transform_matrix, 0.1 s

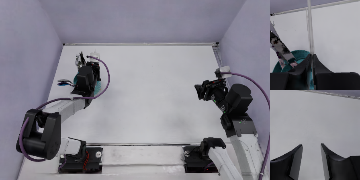R 265 -264 244, 93 26 -26, 27 -96 -1, 36. L 418 256 167, 97 2 -24, -2 -99 -15, 5. Camera -110 43 857, 50 -1 -87, -1 -100 0
right matrix: 0.256 0.271 0.928 0.265 0.067 -0.962 0.263 -0.264 0.964 -0.006 -0.265 0.244; gripper: 0.036
left matrix: 0.245 -0.020 0.969 0.418 -0.152 -0.988 0.018 0.256 0.958 -0.152 -0.245 0.167; gripper: 0.005

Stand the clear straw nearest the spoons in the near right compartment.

right matrix: 0.256 0.272 0.928 0.265 0.067 -0.962 0.264 -0.264 0.964 -0.005 -0.265 0.244
left matrix: 0.240 -0.026 0.970 0.422 -0.155 -0.988 0.012 0.256 0.958 -0.153 -0.241 0.156; gripper: 0.000
